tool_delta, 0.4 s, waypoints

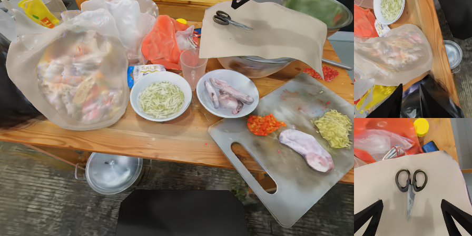R 167 200 492, -33 93 15, 36 -2 93, 85. L -325 168 171, 42 85 33, -37 49 -79, 24. Base. Camera 380, 0 87 50, 100 0 0

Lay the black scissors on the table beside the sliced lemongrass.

R503498507502504501501 L500500500500500500501 B500500500
